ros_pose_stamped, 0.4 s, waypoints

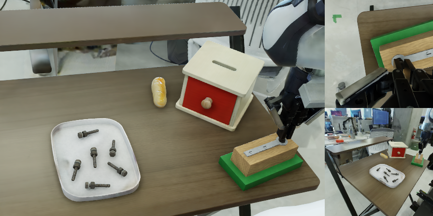R 548 -243 81, -1 0 -100, -7 100 0, 12. Camera -97 213 690, 74 -22 -63, -17 -98 15
pose: {position: {x: 0.5479, y: -0.2430, z: 0.0811}, orientation: {x: 0.037, y: -0.999, z: 0.001, w: 0.004}}
gripper: {position: 0.0125}

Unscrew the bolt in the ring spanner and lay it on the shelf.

pose: {position: {x: 0.5505, y: -0.2431, z: 0.1643}, orientation: {x: 0.036, y: -0.999, z: 0.002, w: -0.002}}
gripper: {position: 0.0004}
